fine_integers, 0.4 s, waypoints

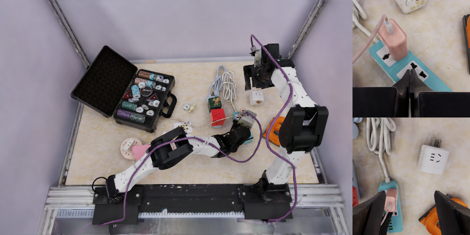R 439 -301 170, 51 3 -86, 10 -99 2, 70. L 308 -257 49, 81 -51 -29, -54 -84 -1, 0. Camera -173 22 982, 49 3 -87, 0 -100 -4
43879,-30094,16968,-30198,-1668,-8238,7001,30820,-25700,4875,21993,-6436,16321,0

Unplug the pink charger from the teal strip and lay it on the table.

38093,-27313,15058,-31185,-2141,-2562,6353,30628,-25487,4099,22120,-6731,16125,0
